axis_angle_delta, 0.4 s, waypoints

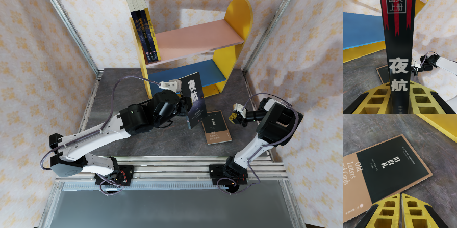R 290 -361 67, 24 70 -68, 94 -33 -1, 0. L 222 -64 361, 66 -63 -41, -34 -74 58, 13. Camera -112 1 854, 48 0 -87, -1 -100 0

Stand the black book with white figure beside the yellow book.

right position: -0.6 -1.4 -1.6; rotation: 0.02 -0.01 -1.00 6.9
left position: 2.0 1.0 5.0; rotation: 0.59 -0.79 0.14 12.9; gripper: 0.0
